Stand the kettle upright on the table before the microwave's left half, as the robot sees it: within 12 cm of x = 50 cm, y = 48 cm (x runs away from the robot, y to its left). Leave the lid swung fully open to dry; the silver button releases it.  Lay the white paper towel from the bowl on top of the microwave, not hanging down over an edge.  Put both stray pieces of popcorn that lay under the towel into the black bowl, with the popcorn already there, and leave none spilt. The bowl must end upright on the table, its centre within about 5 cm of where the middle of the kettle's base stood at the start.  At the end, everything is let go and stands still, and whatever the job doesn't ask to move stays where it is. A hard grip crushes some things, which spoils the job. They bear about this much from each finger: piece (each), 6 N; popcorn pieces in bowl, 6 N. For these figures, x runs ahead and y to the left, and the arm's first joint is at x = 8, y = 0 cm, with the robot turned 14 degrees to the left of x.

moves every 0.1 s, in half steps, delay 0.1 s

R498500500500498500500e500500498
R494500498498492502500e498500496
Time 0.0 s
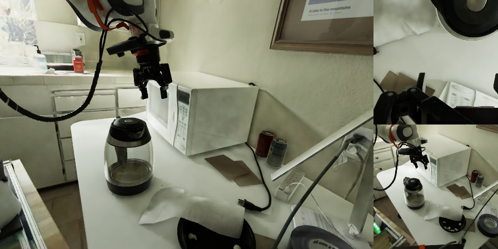C521 R476542404520597490423522560088e386435329

R486500499498482504500e495500492
R476500498497468508500e491502487
R466500497495458510500e488502479
R453500496495448514500e484504471
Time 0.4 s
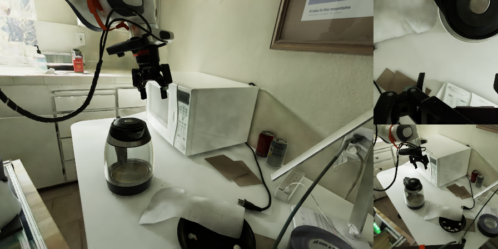C521 R475543404520598490418522553088e386435328

R445498494495440516500e479504464
R437496491495434518500e476506456
R433494487497428518500e474508450
R429494488497424518500e473508446
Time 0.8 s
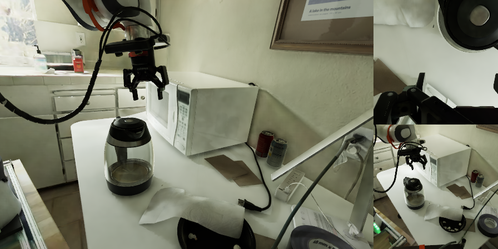C521 R470544405516598492405517526088e385435326

R427494486500422520500e473510444
R427496488500422520500e475510444
R429496488501424518500e479512445
R433496489503428518500e482512447
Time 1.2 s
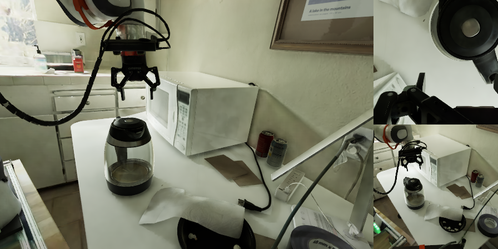C521 R461544404510599495401509488088e383436321

R435496491505432516500e484512449
R441496491505440516500e486512453
R447496492505448514500e486510457
R455494494505458512500e489510463
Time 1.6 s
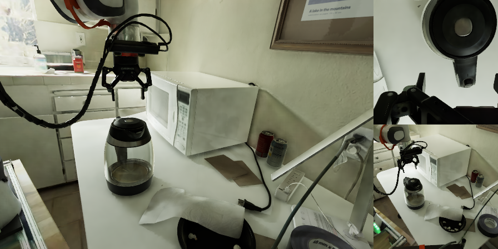C521 R454545403504600497410503456088e382437316

R465494495505470510500e491508469
R475494494505482508500e492508475
R482492495504490506500
R484492495504494506500
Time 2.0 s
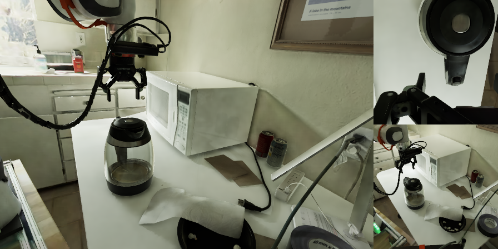C521 R451545403502600498417501444088e381437314

R486492497504496504500
R486492497502496504500
R488494497
R492494499
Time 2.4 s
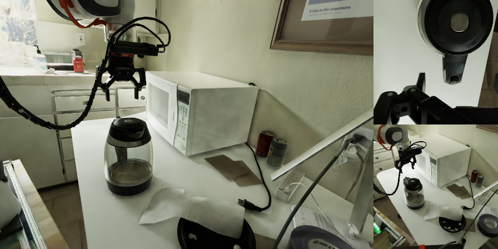C521 R450545402501600499418500443088e381437313

R496498500
hold
hold
hold
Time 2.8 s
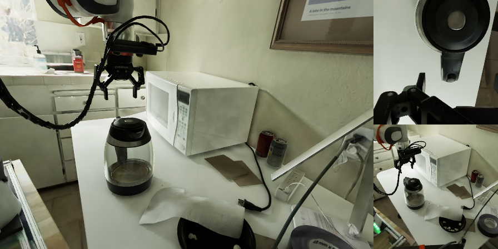C521 R449544402500600500418500442088e380438312

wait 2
R498530504500500500487
R495560508500500500487
R495586510500500500482
R499604514502500500492
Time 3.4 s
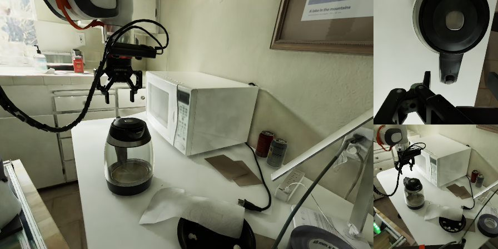C521 R448547402500600499419499442075e381437313

R503610512502500500494
R507606509
R507578509
R509554509
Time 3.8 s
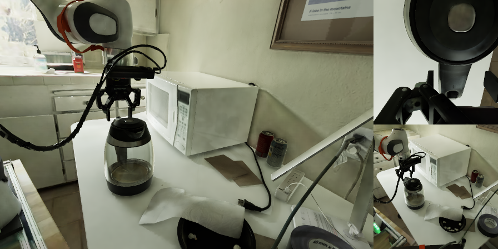C521 R447562402499600499419499442068e386436320

R509532511
R511522511
R509520509
R509516507
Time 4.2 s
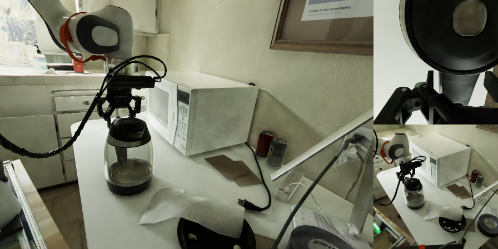C521 R447567402499600499419498442068e389435324

R507514507
R507510507502500498460
R507508507502500498460
R507506507504500496460
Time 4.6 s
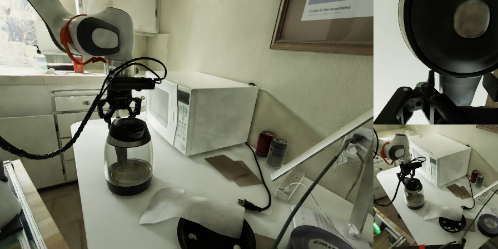C521 R447568402499600499419498442061e389435325

R507506509504500496460
R506506505502500498460
R502506502500500498464
R502506502500500498463
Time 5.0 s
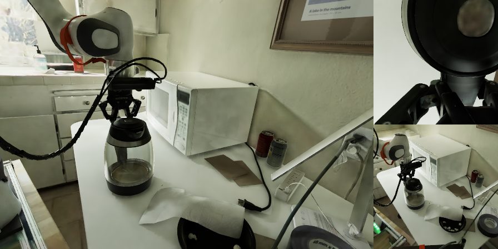C521 R448568403499600500419499442037e390435325

R502506502500500498463
R502506502
R502506502
R502506502
R502506502
R502500502
R502492502
R502460502
R502426502
R502426502
R504428502
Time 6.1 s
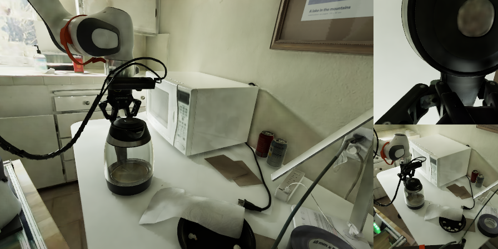C521 R447567403499600500419499442037e389435324

R504436504
R504444504
R504448504
R504450504
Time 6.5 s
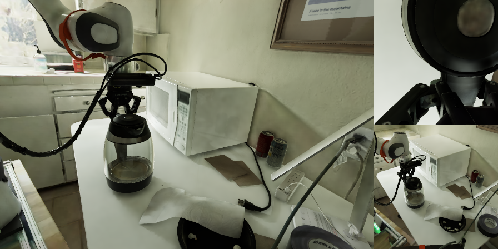C521 R448565403499600500419500442037e388435322

R502454502
R500466498
R495484492
R495500490
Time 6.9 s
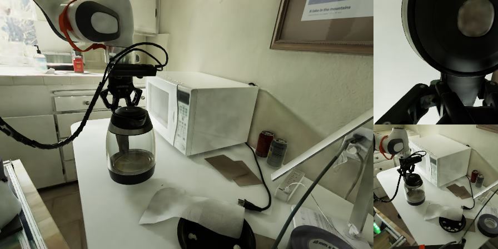C521 R448558404501600501419501442037e386436319

R497510492
R500512494
R502512496
R502512498
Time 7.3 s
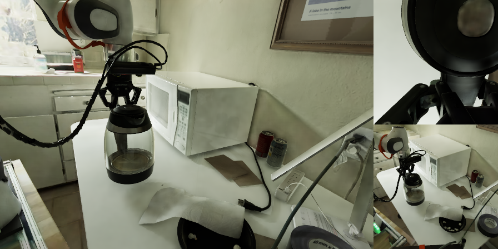C521 R448558403500600500419500442037e385436318

R502510498
R504506500
R504504502
R504500502
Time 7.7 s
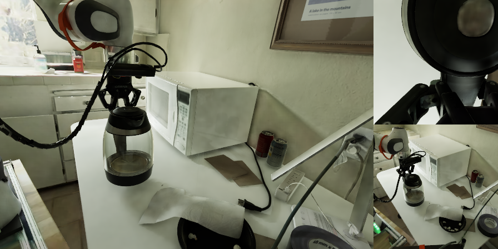C521 R447559403499600499418499442037e385436319

R506498503
R506498503
R504498502
hold
hold
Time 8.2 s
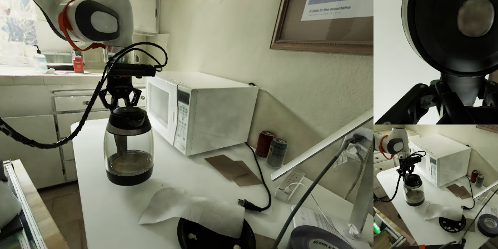C521 R448559403500600500419500442037e385436319

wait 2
R486500525
R472502552
R464502569
R455502588
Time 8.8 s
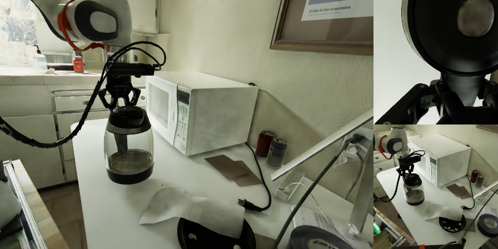C521 R447559405502600500419501442037e385436320

R452502598500498504490
R454502598500498506490
R452502602501498508490
R450504602501500508490
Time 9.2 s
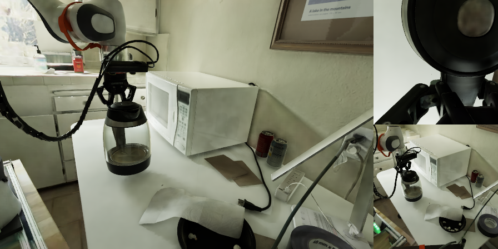C521 R441559416504600499420503441037e388435326

R452504598499500508490
R450504598499500508490
R446504601499500508490
R448504595499502508490
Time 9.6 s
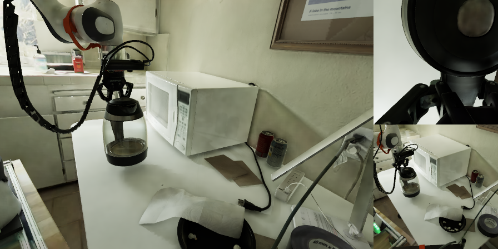C521 R435559429505600499420503440037e391435334

R446504597499502510490
R446506597499502510490
R449506590497500508490
R447506593497500508490
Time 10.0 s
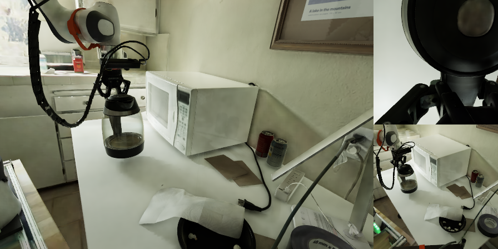C521 R429559441505600500421504439037e394435342

R445506593495500508490
R449504586495500506490
R449504586493500507490
R451504584492500505490
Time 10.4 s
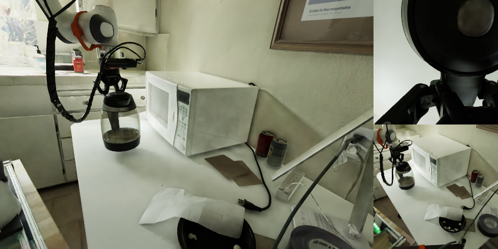C521 R422559455503600502421504439037e396437351

R454504578490500505490
R457506582490500503490
R455506584490500503490
R458508580490498503490
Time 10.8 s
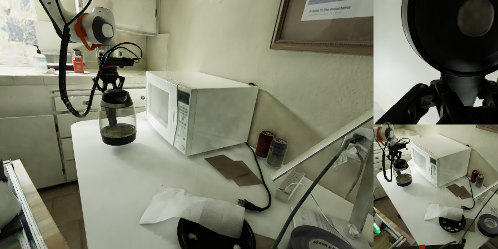C521 R416559467502600502421503439037e398440360

R455508582490498503490
R455508584490498501490
R456508580490498501490
R455512582490498501490
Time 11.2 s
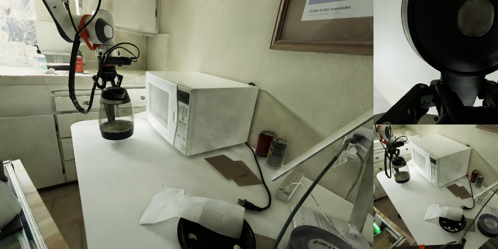C521 R410559479502600502422503438037e400444369

R455516582490498501490
R462518571490500501490
R470534551490500501490
R481548532490500501490
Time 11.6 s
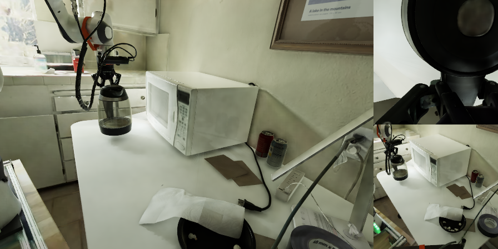C521 R404560490502600502422503438037e401449378

R489548513490500499490
R494542502490500499490
R494532498492498499490
R494524498494498498490
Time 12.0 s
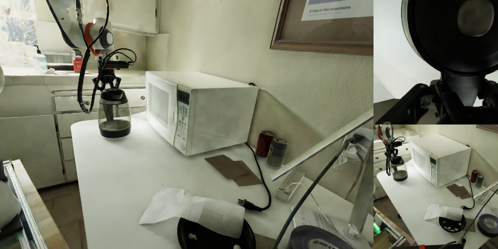C521 R403565493501600500422501438037e401452383

R494520498
R494522498
R492520499
R492518499
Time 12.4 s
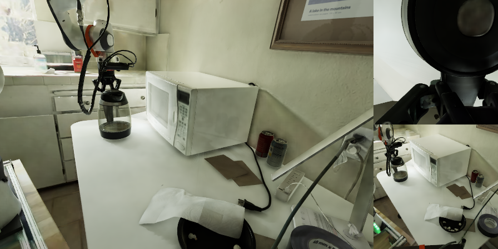C521 R403567493502600500422501438037e402453384

R494514498496500500531
R494512498496500500531
R494510498496500500531
R493516493494500500523
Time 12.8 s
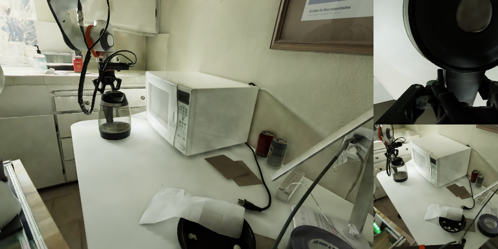C521 R403566495502600501422502438050e401453384

R493500485492500501514
R495478484494500502500
R497452490498500504500
R497432492500500506500
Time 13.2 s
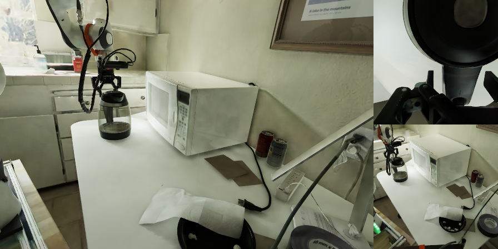C521 R402565494503600499422502437068e400453384

R502412480500500506460
R508400469499500508460
R506426469499500508460
R504458474499498508460
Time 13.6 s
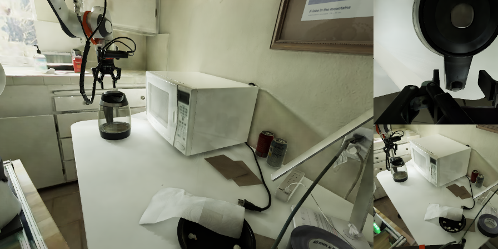C521 R403552494504600501421503438050e399450379

R498490480499496508460
R495510482497496508466
R495516484497496508476
R495516484497496508486
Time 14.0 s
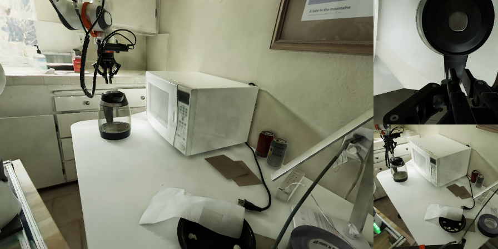C521 R404547493504600501421504439009e399448377

R497512486497496508500
R497508492498498506500
R498502496
R496500500
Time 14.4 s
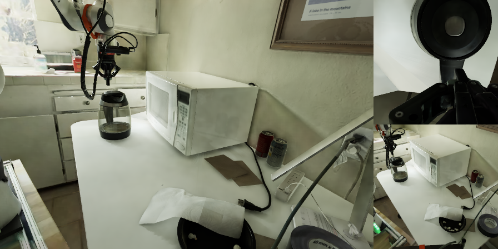C521 R404549491500600499422500437000e400448376

R494498502
R496498502
hold
hold
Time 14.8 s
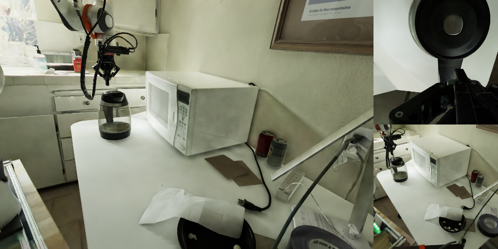C521 R403549491500600499422499437000e400448376

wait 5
R520500480
R541502459
R559504437
R570506424
R553516437
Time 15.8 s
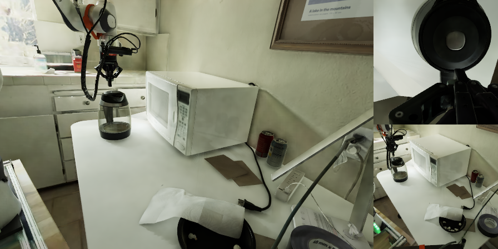C521 R409549487500600499422499438000e401446374

R534526455
R512530475
R501528488
R498524494
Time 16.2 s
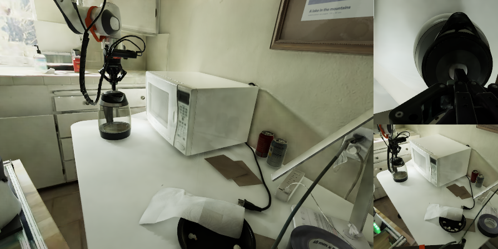C521 R415552480500600499421499438000e401444369

R500520498
R500516500
R502514500
R495474506
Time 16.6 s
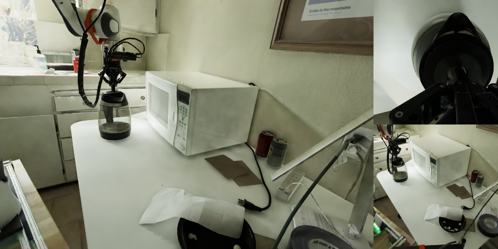C521 R414554480500600499421499438000e401444369

R487434513
R472404496500498500514
R458386475498498500513
R447388446498498500526
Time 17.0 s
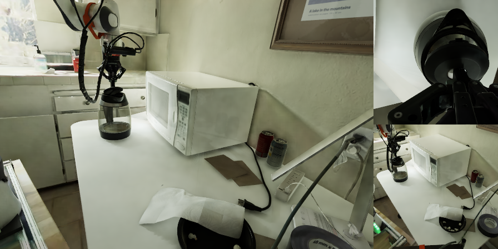C521 R413546480500600501422500438008e400442366

R442396425498498500516
R440406409498500498531
R441414398498500498523
R459444421498502498514
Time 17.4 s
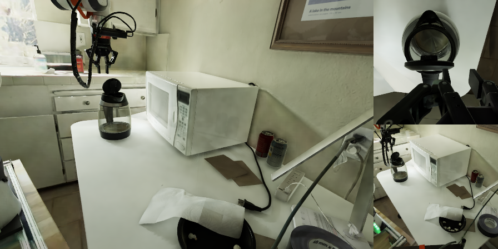C521 R405530473499600501423500437036e395438356

R475468446
R489492469
R497506484
R497508490
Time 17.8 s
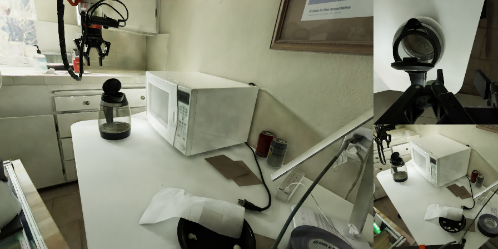C521 R401524465501600501423501436046e392436346

R498506494
hold
hold
hold
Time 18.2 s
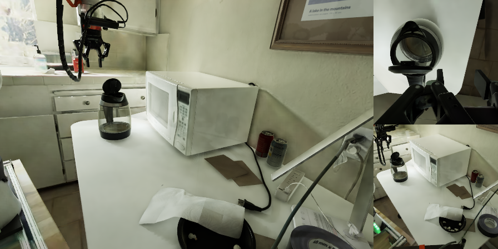C521 R401525464500600500422501437046e392436346

hold
hold
hold
hold
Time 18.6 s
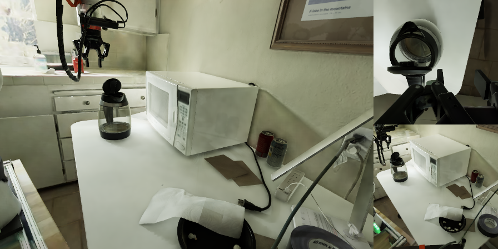C521 R401525464500600500422500437046e392436346

hold
R520508500500504500500e504500504
R577540488500514500500e510502505
R657586463500528500500e523502506
R740640422500542500500e535502507
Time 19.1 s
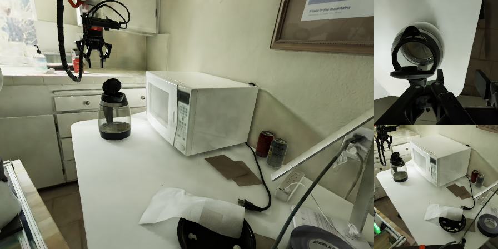C521 R405527463500600499420499441046e393436346

R701622433502534500500e529502508
R733648385502540498500e534502503
R745668325504548498500e540502495
R683630355504536496500e529502490
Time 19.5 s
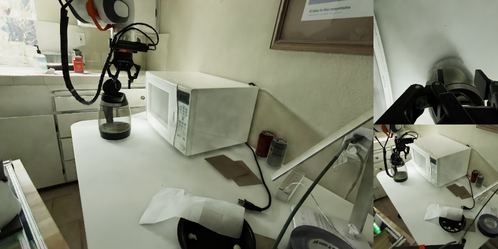C521 R439546450498600498408497462046e398436348

R689648290504544496500e533502481
R614596354503528494500e519500484
R618618296503538494500e524500476
R603630245503546492500e528500472
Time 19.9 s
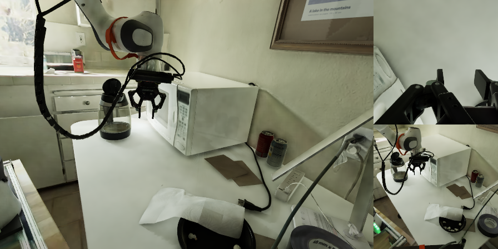C521 R466566422497600499401496486046e404437346

R575604291502534494500e520500476
R551606265502536494500e522500472
R520592282501536492500e518500470
R499582297501534492500e516500471
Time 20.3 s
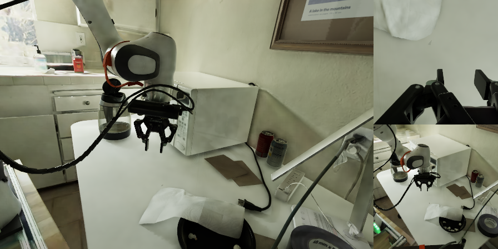C521 R479583388497600499401497510046e408437343

R487560343500524494500e510500475
R489532411500510494500e503500484
R495512466501498492500
R502502494501492492500
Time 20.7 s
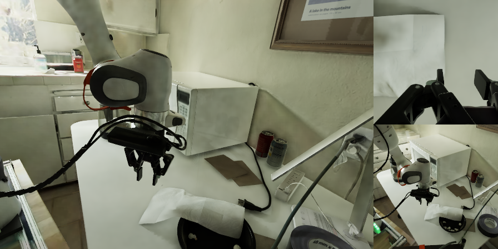C521 R477592365497600500404497527046e411437339

R504498498501492492500
R504498498500492494500
R504498498500492494500
R502498498500492496500
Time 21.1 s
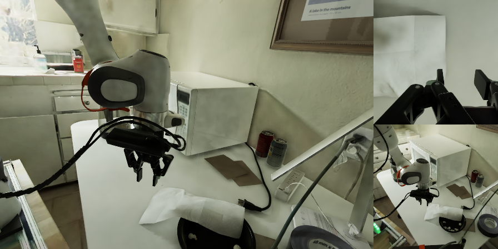C521 R478592365498600500404498526046e411437339

R500498496500494496500
R500498496
R500498496
R500496498
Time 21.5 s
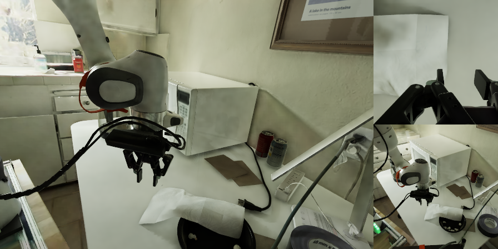C521 R478592364500600499403500523046e411437339

R500496500
hold
hold
hold
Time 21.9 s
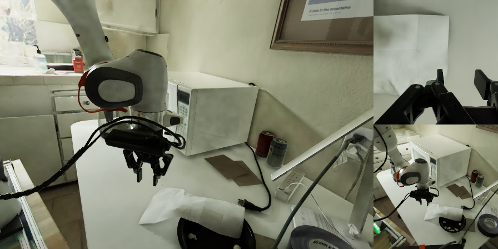C521 R478592364500600500403500523046e411437339

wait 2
R510528503
R523556508500498502500
R527564510
R531588510
R535602509
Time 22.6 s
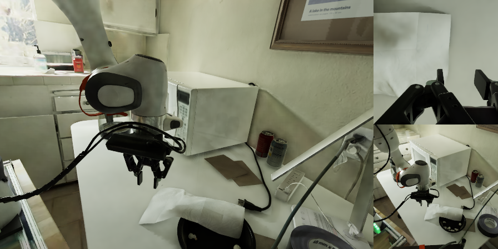C521 R478596365500600501402500521046e414439342

R533596507
R527582506
R523566506
R519544506500502500460
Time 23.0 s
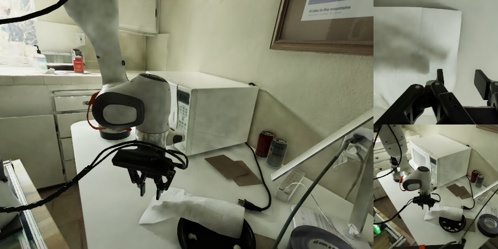C521 R480606365500600500402500521046e425444348

R517528507500502500460
R514518505500502500460
R512514505500502500468
R512514505500502500478
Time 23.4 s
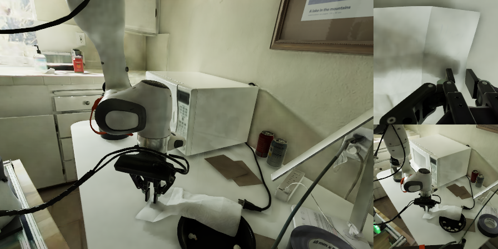C521 R481609365500600500402500520017e429446350

R510514505500502500488
R510514505500502500492
R506512503500502500492
R504508504500502500492
